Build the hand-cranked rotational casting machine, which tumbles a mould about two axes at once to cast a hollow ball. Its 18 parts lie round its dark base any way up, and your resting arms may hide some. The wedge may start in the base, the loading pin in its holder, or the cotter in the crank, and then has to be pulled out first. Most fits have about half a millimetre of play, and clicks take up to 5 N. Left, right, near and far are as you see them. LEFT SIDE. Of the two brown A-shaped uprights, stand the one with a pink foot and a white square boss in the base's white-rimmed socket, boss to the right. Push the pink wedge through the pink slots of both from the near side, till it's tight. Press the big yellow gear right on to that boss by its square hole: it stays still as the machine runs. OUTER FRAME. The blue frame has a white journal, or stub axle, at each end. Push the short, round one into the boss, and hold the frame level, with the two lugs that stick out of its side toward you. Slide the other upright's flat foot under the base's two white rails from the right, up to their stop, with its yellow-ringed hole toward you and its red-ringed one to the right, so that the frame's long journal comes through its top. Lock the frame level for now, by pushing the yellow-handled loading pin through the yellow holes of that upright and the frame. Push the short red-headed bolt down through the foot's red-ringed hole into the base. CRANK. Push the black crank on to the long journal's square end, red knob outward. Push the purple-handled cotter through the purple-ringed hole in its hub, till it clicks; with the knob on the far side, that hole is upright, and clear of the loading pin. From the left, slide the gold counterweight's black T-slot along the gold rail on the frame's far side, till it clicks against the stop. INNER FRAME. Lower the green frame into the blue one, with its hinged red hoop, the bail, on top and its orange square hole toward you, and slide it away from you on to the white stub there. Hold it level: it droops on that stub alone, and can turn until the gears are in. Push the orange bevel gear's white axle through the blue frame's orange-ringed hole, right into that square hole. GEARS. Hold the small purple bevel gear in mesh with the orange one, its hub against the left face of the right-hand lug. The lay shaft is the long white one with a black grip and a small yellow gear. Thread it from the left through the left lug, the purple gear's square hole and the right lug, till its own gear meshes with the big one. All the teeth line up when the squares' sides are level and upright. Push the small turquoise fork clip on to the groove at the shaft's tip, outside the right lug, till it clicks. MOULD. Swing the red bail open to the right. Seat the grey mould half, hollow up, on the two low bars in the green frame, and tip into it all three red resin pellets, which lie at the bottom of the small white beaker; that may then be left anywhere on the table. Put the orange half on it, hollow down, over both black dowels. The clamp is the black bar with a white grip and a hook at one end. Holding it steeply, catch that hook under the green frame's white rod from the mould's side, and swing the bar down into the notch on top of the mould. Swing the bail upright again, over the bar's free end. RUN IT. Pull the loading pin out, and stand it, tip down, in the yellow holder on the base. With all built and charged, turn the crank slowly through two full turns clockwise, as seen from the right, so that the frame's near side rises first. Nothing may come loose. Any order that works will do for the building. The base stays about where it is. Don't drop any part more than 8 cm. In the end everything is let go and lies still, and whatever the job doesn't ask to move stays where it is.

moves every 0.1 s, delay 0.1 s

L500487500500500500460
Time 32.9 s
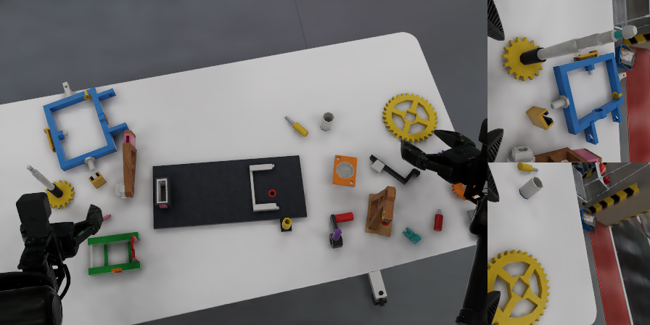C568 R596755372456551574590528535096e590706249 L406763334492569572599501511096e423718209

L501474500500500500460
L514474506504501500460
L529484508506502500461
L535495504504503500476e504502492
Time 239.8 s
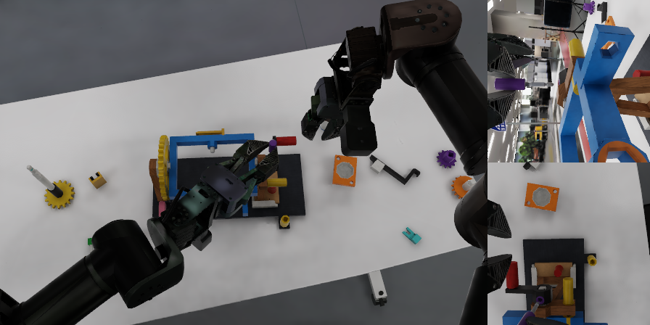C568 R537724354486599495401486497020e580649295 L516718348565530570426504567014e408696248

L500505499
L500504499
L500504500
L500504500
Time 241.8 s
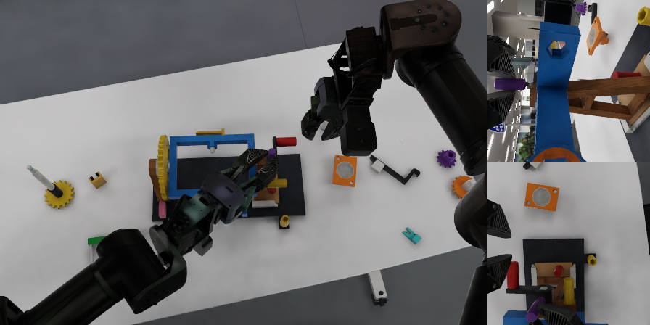C568 R537724354486599495401486497020e580649295 L516726347566529569426505568014e409699245

L499511497
L499504499
L499504499
L499504499
L499503499
L499503499
L499503499
L499503499
L499503499
L499503499
L499502500500500500515
L499500500500500500515
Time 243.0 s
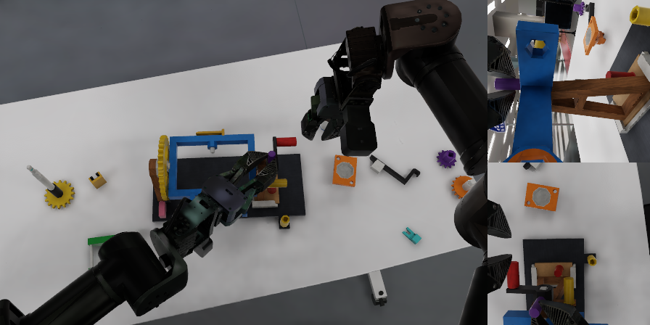C568 R537724354486599495401486497020e580649295 L516728347566529569426505568014e409700244

L496498496499500500512
L494491493500500499505
L491488492
L491488491
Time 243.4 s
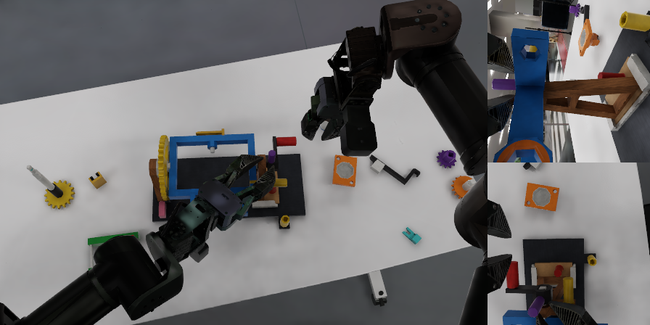C568 R537724354486599495401486497020e580649295 L513730344565531569426506567027e407699243

L491488491
L492489492
L494490494
L495490495
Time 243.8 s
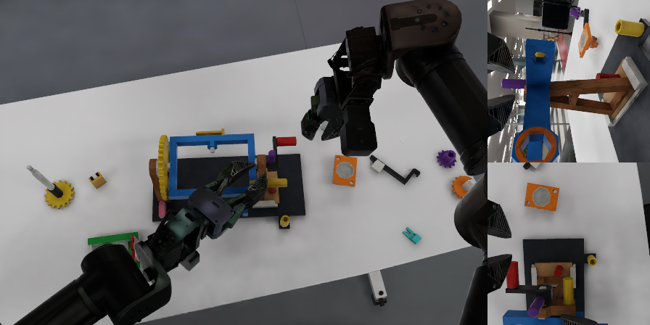C568 R537724354486599495401486497020e580649295 L510728340565531569426506567027e402698239

L496490496
L498491498
L498491498
L497491497
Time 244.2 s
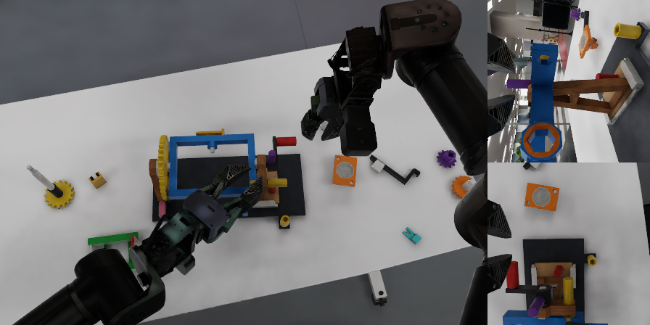C568 R537724354486599495401486497020e580649295 L508727338565531569426506567027e400697238

L496491497
L499492499
L501493501
L501493502
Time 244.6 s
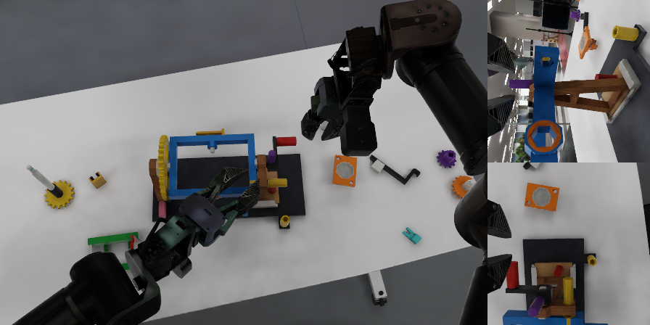C568 R537724354486599495401486497020e580649295 L506726336565531569426506567027e398697236

L501493502
L501493502
L502494501
L501496501
L501497501
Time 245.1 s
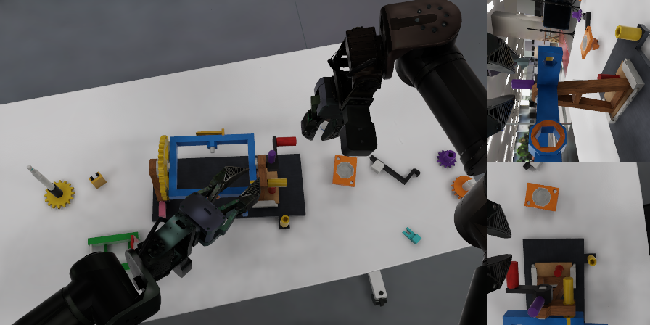C568 R537724354486599495401486497020e580649295 L507725337566531569426506567027e398697236

L500498500
hold
hold
hold
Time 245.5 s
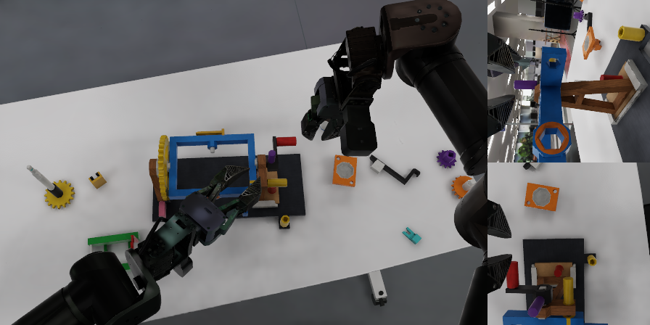C568 R537724354486599495401486497020e580649295 L507725337566530569426506568027e398696237

hold
L493492501496498499509
L487483502492497497509
L481472505489495495507
L477471506485494494500
L476473506485494494500
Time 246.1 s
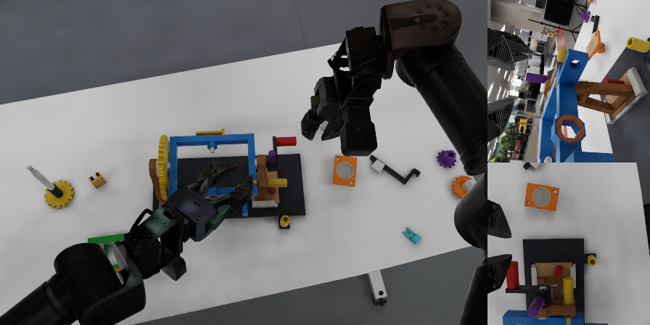C568 R537724354486599495401486497020e580649295 L501719337564537567424521561035e395693237

L473478508486493495500
L473485507485492495500
L472489507485491495500
L473492507485491495500
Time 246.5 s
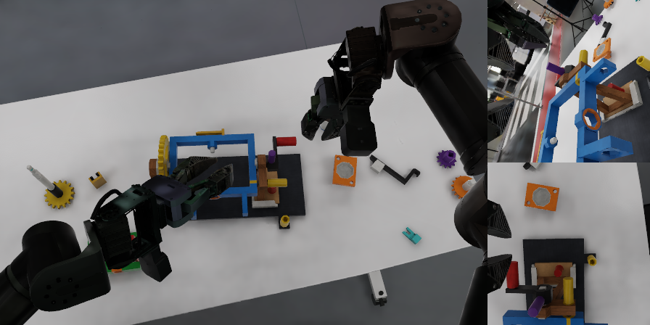C568 R537724354486599495401486497020e580649295 L491711338561547564421541546035e392688239

L473494507485491495500
L473496507485490495500
L474497506485490496500
L476498505485490496500
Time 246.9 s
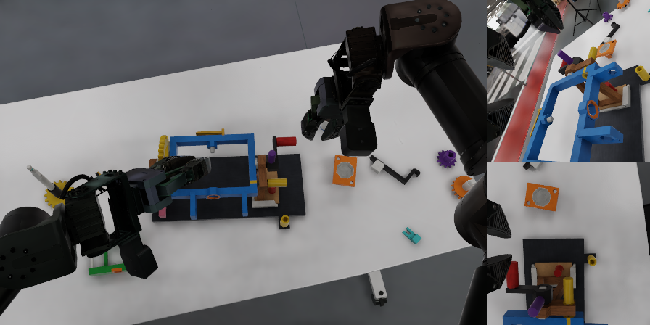C568 R537724354486599495401486497020e580649295 L481709339557556560420556524035e390685240

L476497506486489496500
L476498506486489496500
L477499506486489495500
L477499506486488496500
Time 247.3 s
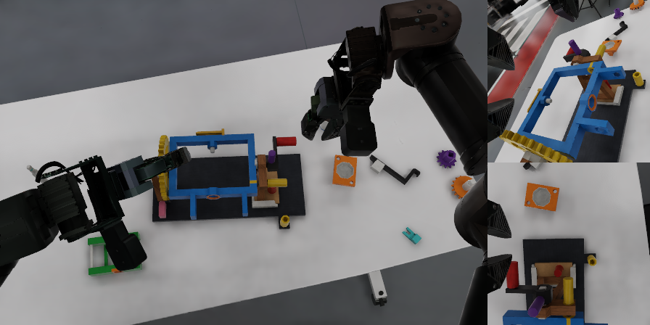C568 R537724354486599495401486497020e580649295 L472708340553565555423564499035e389683241

L477500505486487497500
L478499505486487497500
L479500504486487496500
L480500504487487496500
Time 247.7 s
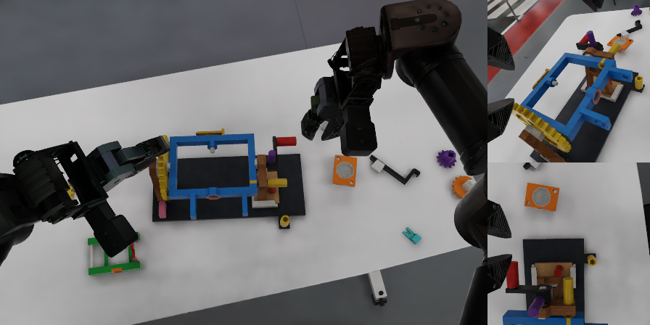C568 R537724354486599495401486497020e580649295 L463708341547573549430565471035e388682241

L480500504488487497500
L480500504488486498500
L480501504487486498500
L481501504488486498500
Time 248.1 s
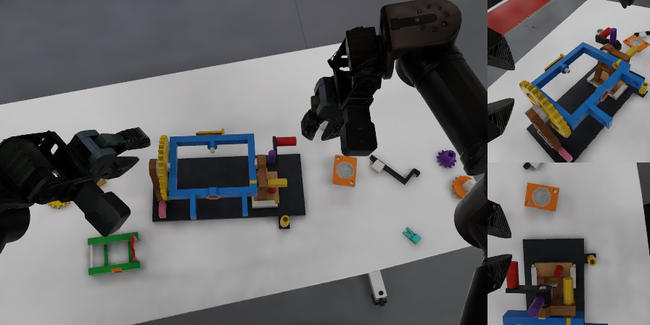C568 R537724354486599495401486497020e580649295 L454709342541580543441559446035e389681242

L480501505488485498500
L481502504489485498500
L481503504489485498500
L481505503489485499500
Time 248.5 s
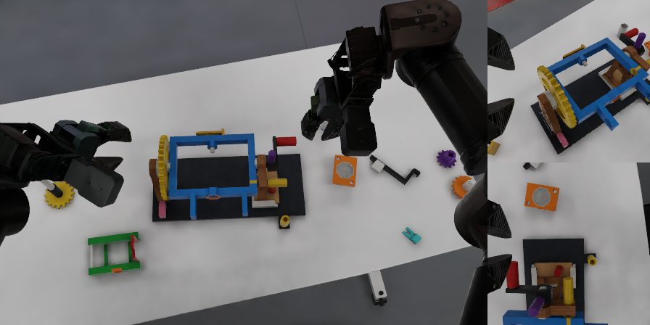C568 R537724354486599495401486497020e580649295 L446710343534586537457549424035e390681245

L481505504489485499500
L481506504490484500500
L480508504490484501500e500489508
L482510503490484501500e499487509
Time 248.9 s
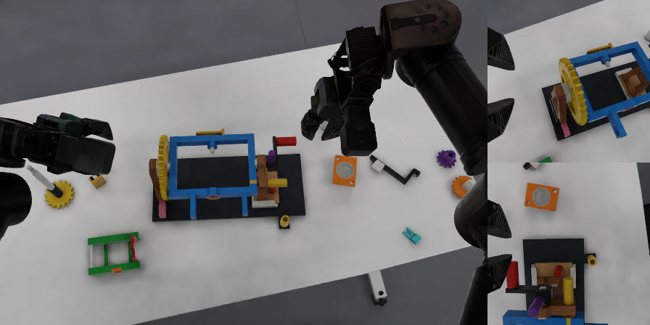C568 R537724354486599495401486497020e580649295 L438712344528591530477537410035e392680248

L480510503490484502500
L481513503490484502500
L482514503491483501500
L484517503491483502500e504490510
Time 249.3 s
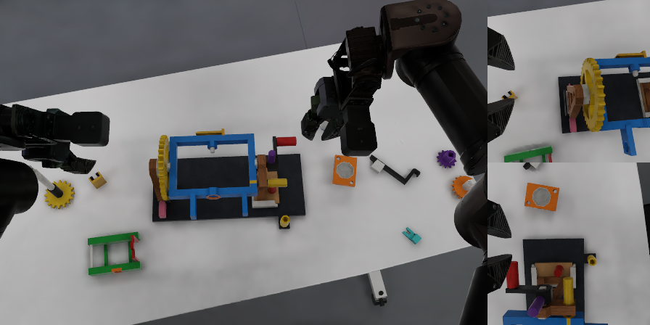C568 R537724354486599495401486497020e580649295 L430717345521595522500523403035e393676252

L485519502491483503500e504488512
L486521502492484504500
L487523502492484503500
L489526501492483503500
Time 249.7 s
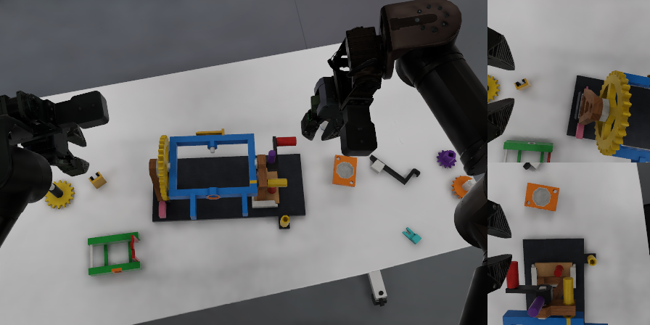C568 R537724354486599495401486497020e580649295 L424724345514598514523511403035e396673256

L489527502493482504500e515494515
L490530501493483505500e516493516
L487530501493483506500
L492519500496490503500
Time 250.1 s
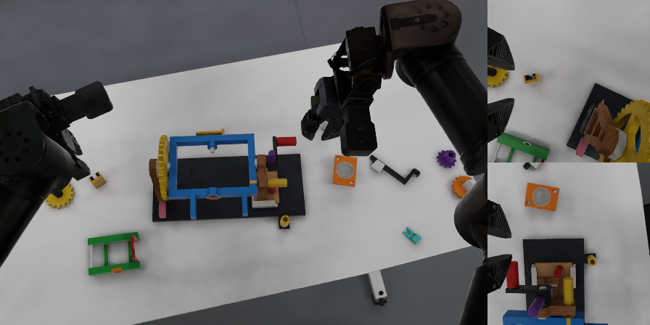C568 R537724354486599495401486497020e580649295 L419736346506600506547503412035e402672262

L493517501497493503500
L493519502497491503500
L494521501497492503500
L494517500498493503500e511497507
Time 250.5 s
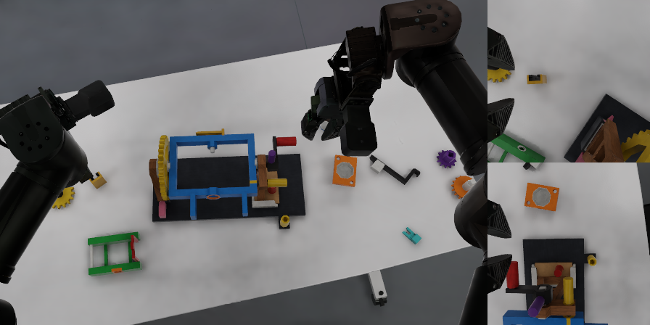C568 R537724354486599495401486497020e580649295 L417743346503600502558500418035e408673266

L495513499498495502500e507496505
L496508501
L498508501
L500509500
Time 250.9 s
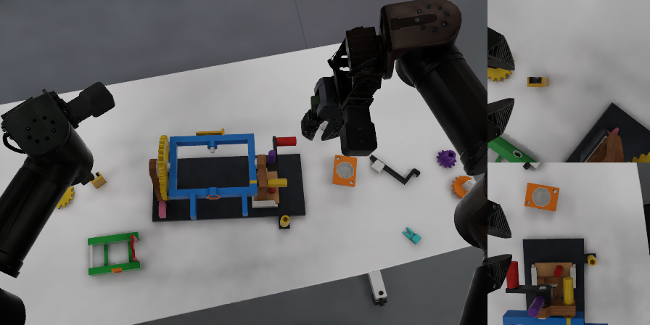C568 R537724354486599495401486497020e580649295 L416748346501600500562500422035e412673268

L500509499
L500509500
L500509500
L500506499
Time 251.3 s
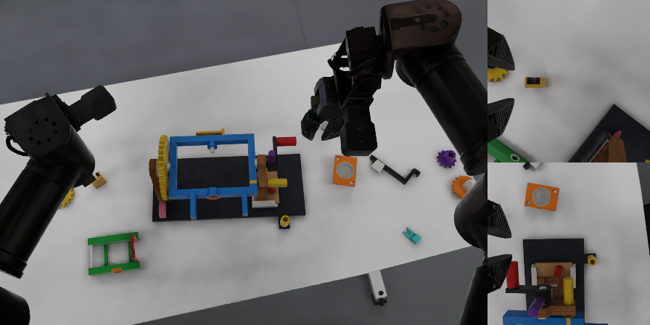C568 R537724354486599495401486497020e580649295 L415751346500600500562500422035e413674268

L500503499
hold
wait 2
L500508501
L500516502
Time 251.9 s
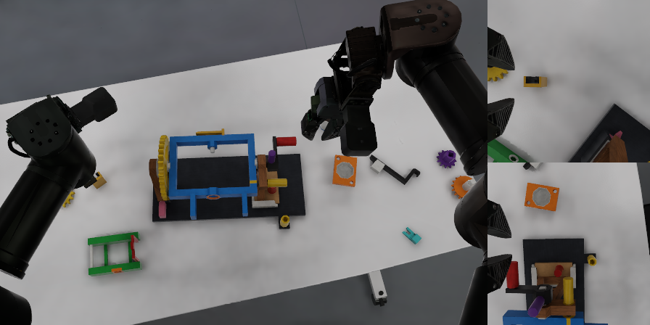C568 R537724354486599495401486497020e580649295 L416752346500600500562500422035e413675268

L500520500
L500519500
L500512500
L500510500
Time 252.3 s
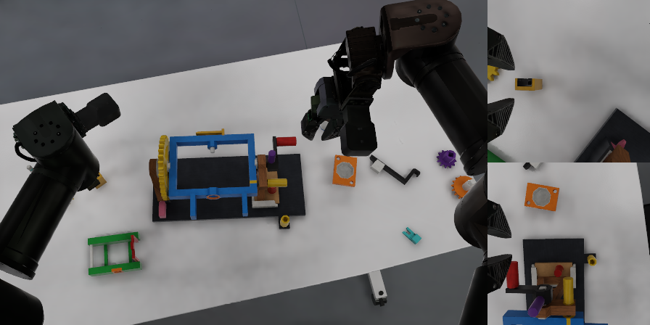C568 R537724354486599495401486497020e580649295 L415759347500600500562500422035e416677268

L500510500
L500509499
L500507499
L500507500
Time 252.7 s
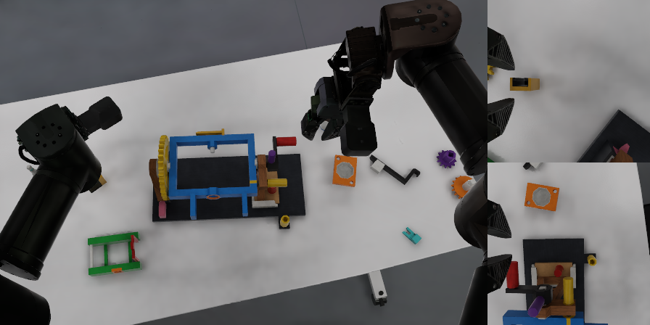C568 R537724354486599495401486497020e580649295 L415763347500600500562500422035e418678269

L501508499
L500506499
L500505499
L500505500
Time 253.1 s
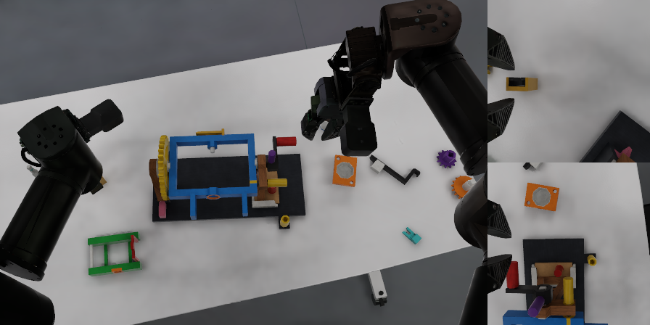C568 R537724354486599495401486497020e580649295 L415765347500600500562500422035e420678269

L501504500
hold
L500500500500500500471
L500500500500501500471
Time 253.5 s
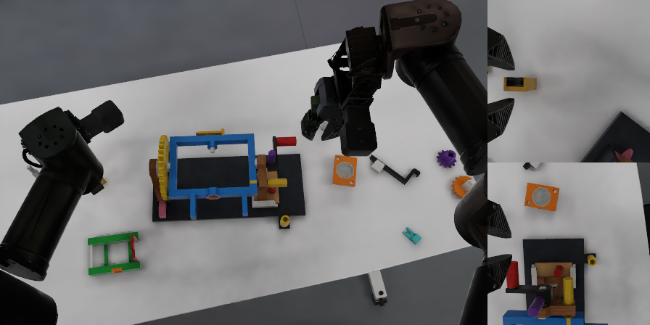C568 R537724354486599495401486497020e580649295 L416766347500600500562500422032e420678269

L500500500500501500479
L500500500500500500491
L500500500500500500491
L500500499500500500491
hold
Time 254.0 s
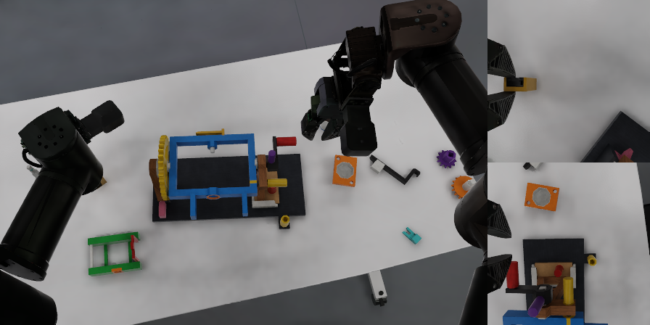C568 R537724354486599495401486497020e580649295 L416766347500600500562500421017e420678269

hold
hold
hold
R487493501500505501532 L500486500
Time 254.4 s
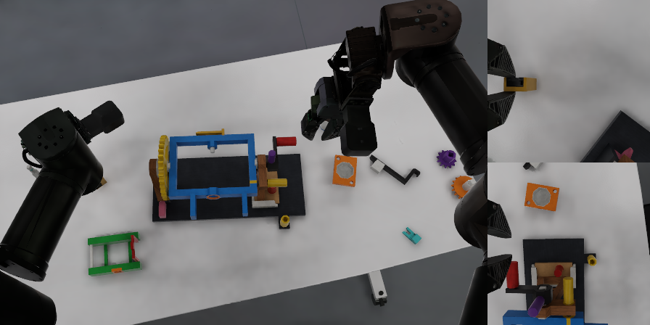C568 R537724354486599495401486497020e580648295 L416766347500600500562500421017e419678268

R475486501499509501532 L500472500
R471482500499511500525 L501463505506498503490
R473483501500513500510 L503461506511496504490
R476485500500512500500 L507466503511498503490
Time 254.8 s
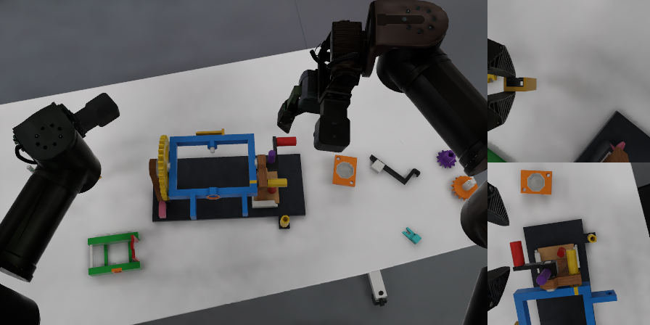C568 R527719354485599496402485512051e581647295 L415755347498600504565504424017e414677267

R475484500499514500500 L507467502513497503490
R472482501499517500500 L507464503516495504490
R481487500500511500500 L506476502511497502490
R481487500500511501500 L507478502511497502490
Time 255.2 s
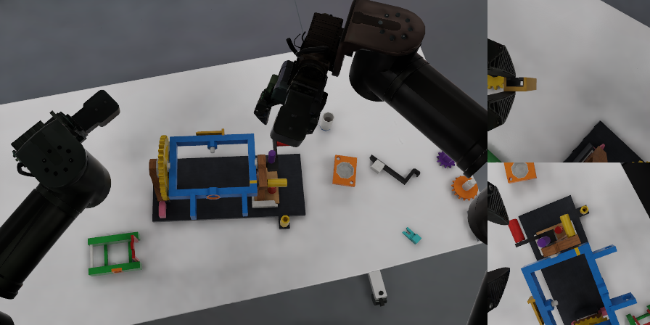C568 R517713355484599498406486532052e582645294 L418742347492597521569521430017e406679262

R476484501499517501500 L503472502515494504490
R471481500499519501500 L508467503518494503490
R470481500500518501500 L510473500518494501490
R470482500500518501500 L511474498519493500490e525541481
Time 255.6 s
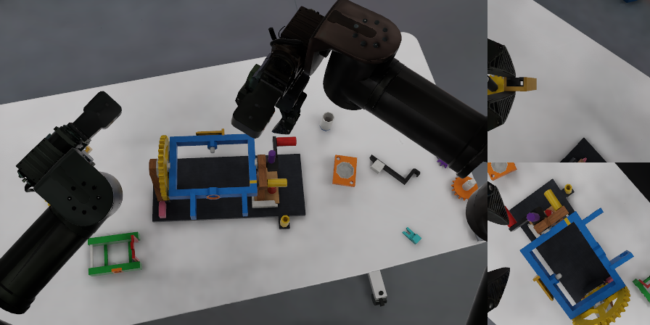C568 R508707355483599501418485555052e580642295 L418730349484590541571539442017e408686258

R469481500499519502500 L512475498518493500490
R468481500499519502500 L513479499517494500490
R468481501499518502500 L513478501517495500490
R466481501499517502500 L515480500517496499490
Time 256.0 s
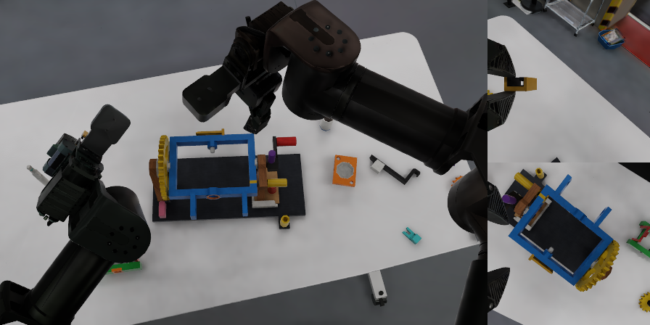C568 R496701355482598504438485577052e573639297 L423719350476575561575555462017e418699251

R466480502499517502500 L516481501517496499490e532524482
R476485501500511501500 L513488500511497499490e528519485
R475490502500510501500 L514491499510498499490
R470493504499514502500 L514487501514496500490
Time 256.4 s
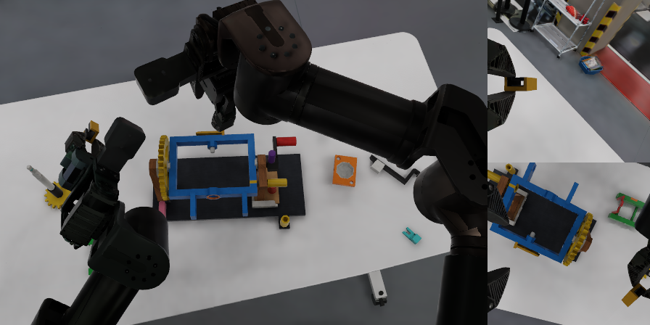C568 R484695355482598507455486588052e562636299 L428712350472561574576561478017e430708245

R470494502499511502500 L517490500511498499490e531515481
R483505502500504501500 L522493499512499498490e537517473
R494517503 L522492500517497498490
R499515501 L529496499518497498490
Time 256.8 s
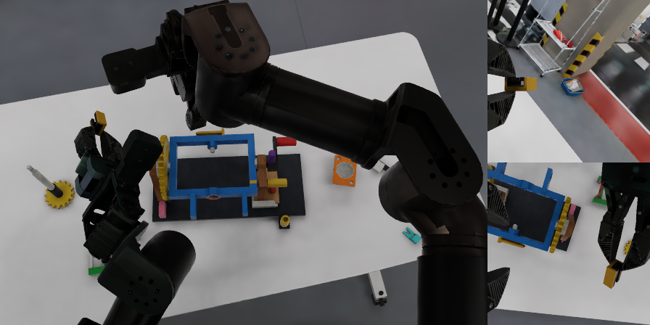C568 R475695356480598508466485593052e552636299 L434707352469544584576565494017e441714237

R500506500 L530499499517498498490
L533499500518499498490
L533500500519499498490
L533502500518499499490
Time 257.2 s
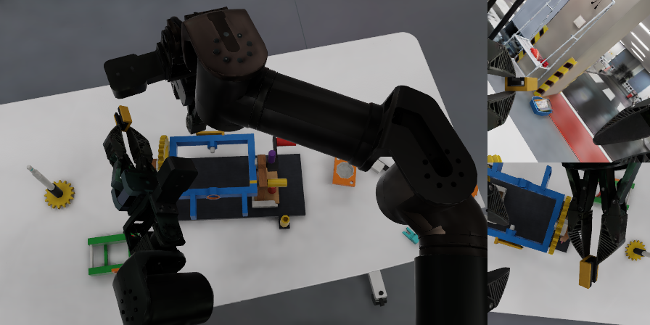C568 R475698356481598508466486593052e552638299 L447705353466521592577562514017e447718225

L534506501517500499490
L522507500509500499490
L518509500506500500490
L519503501510500500490e492500504
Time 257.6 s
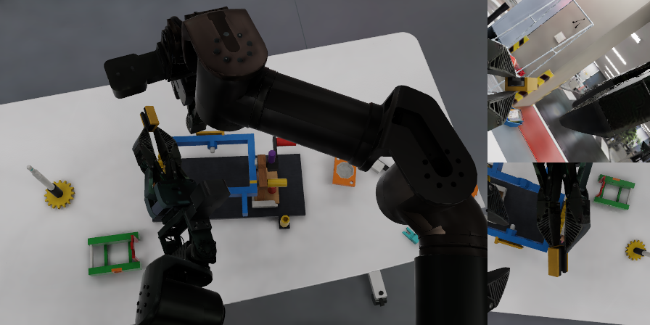C568 R475698356481598508466486593052e552638299 L457707353465502594577557527017e448720218

L522508502508501500490e490499507
L516504502507501501490
L513500502506501500490
L509503501504500500490
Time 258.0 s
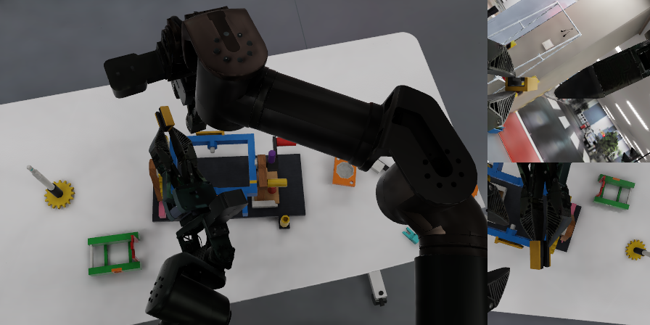C568 R475698356481598508466486593052e552638299 L464709354466492594577554533017e445719220

L508503501503500500490e488497513
L508503501503500500490e484497516
L507499502503501501490
L508501501503501500490
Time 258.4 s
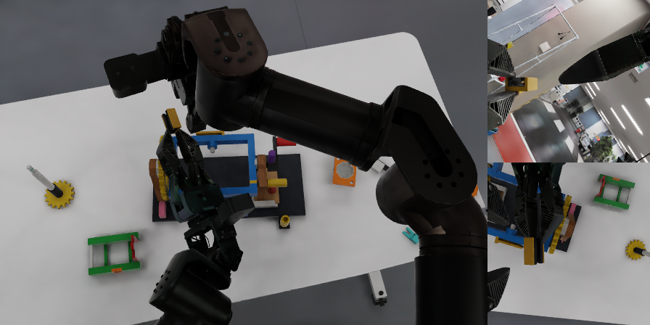C568 R475698356481598508466486593052e552638299 L467711354465488593578552535017e443719223

L506502501
L503501501e492497511
L501497501e490497510
L501494501
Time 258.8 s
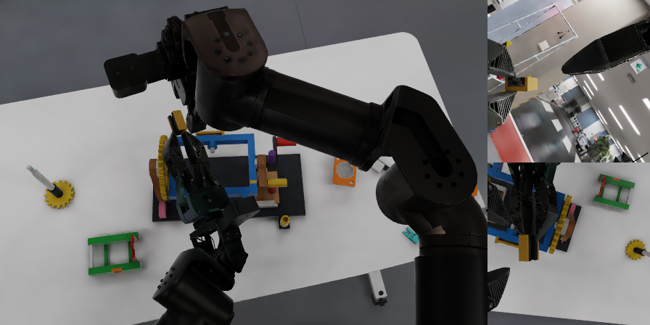C568 R475698356481598508466486593052e552638299 L469713354466487593578552536017e442718225

L501496500
L500497500
L500497500
L500497500
hold
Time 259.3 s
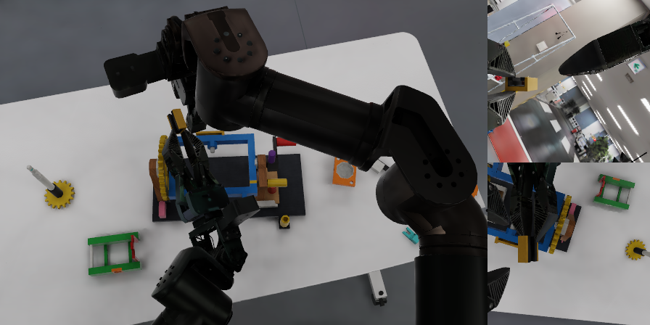C568 R475698356481598508466486593052e552638299 L469712354466487593578552536017e440718226

hold
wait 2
R499510503
R497517505499501500500
R498520503
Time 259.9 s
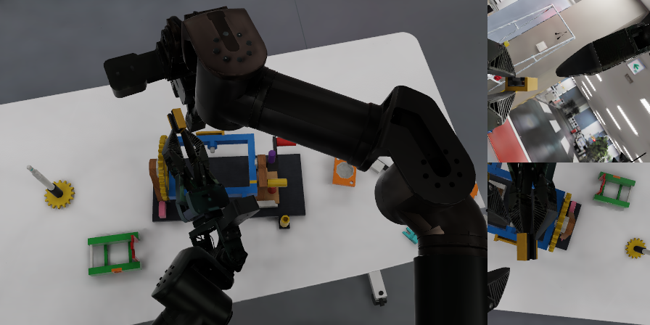C568 R474699357480598508466485593052e551638299 L469712354466486593578552536017e440718226

R498516502
R498513501
R499510500
R499509499
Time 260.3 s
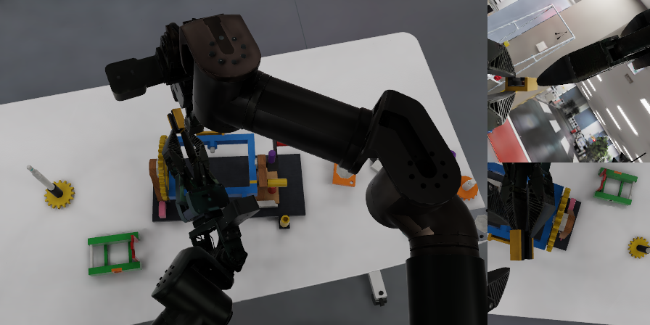C568 R473705358481598508467486593052e549641299 L469712354466486593578552536017e440718226

R499509500
R499510500
R500508500
R500507500
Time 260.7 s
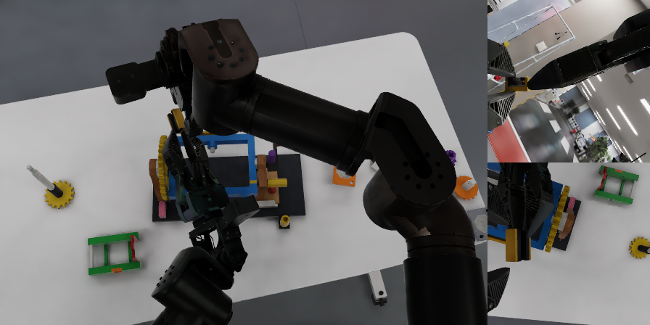C568 R473707358481598508467486593052e549643299 L469712354466486593578552536017e440718226

R499507500
R500506499
R500503499
R500502499500500499475
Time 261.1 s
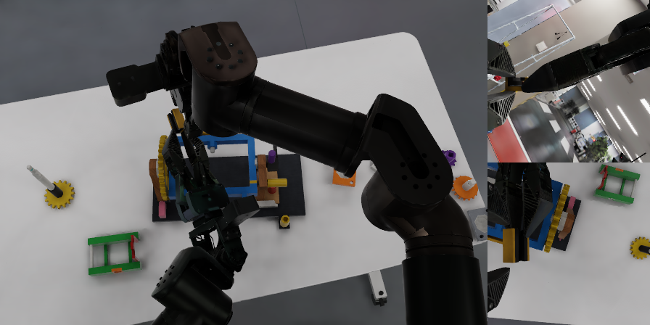C568 R473709358481598508467486593052e548643299 L469712354466486593578552536017e440718226

R501502500500500499475
R501501499499500500481
R501500500499500500488
R501501500500500500488
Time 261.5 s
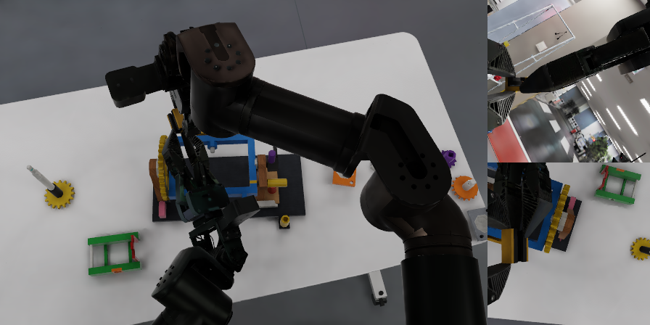C568 R472709358481598507466486593040e548644299 L469712354466486593578552536017e440718226

R501501500500501500488
hold
hold
hold
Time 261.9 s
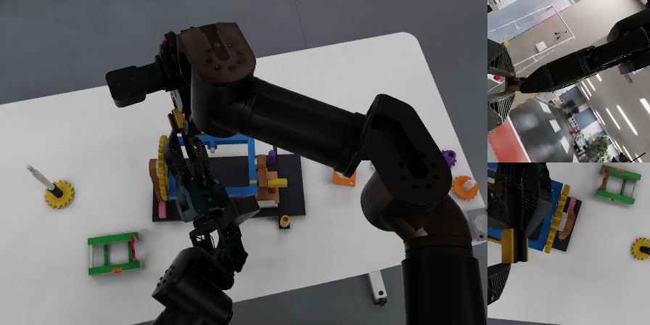C568 R473709358481598507466486593040e548644299 L469712354466486593578552536017e440718226

hold
L500500500501500500514
L500500500501500500509
L499501500500500500507
L500502500
